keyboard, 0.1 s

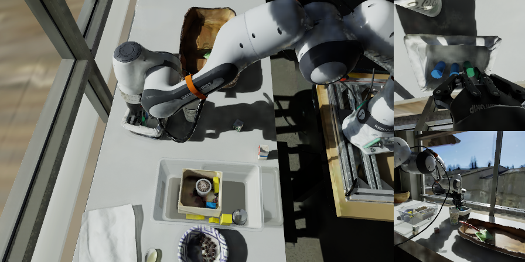R -203 835 477, -9 100 1, -27 -1 -96, 29. Camera 904, 0 89 46, 100 0 0

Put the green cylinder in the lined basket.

> x28
